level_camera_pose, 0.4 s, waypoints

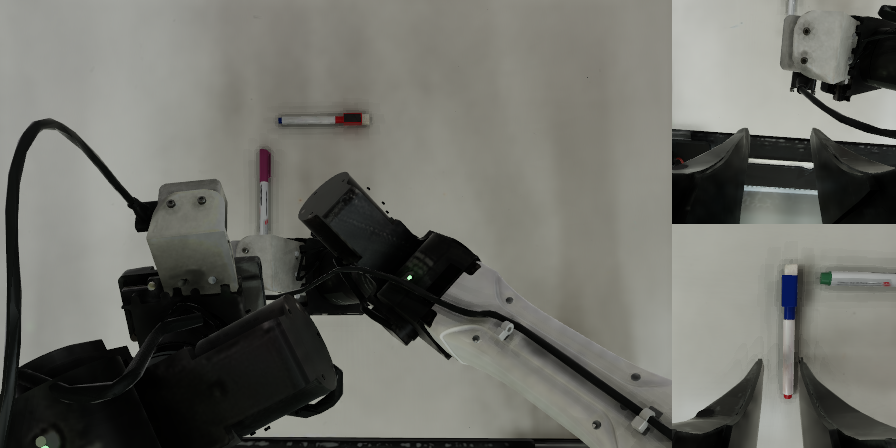R -26 699 59, -61 79 -2, -3 0 100, 24. L -98 517 4, -4 88 47, 99 -1 10, 44. Camera 736, 0 98 18, 100 0 0
R494675265439579498497500600024 L476629251496588547599499510044

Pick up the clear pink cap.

R526664258454588487468497595039 L475629251495588547599500510044
